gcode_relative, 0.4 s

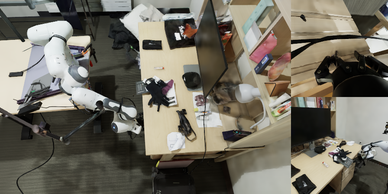R 576 -414 -148, 73 30 -61, -17 95 26, 70. Camera 475 -904 1275, 6 44 -90, 99 -10 1

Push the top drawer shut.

G91 G1 X5.5 Y-0.5 Z0.0 A0.3 B0.0 C0.0 S70.0
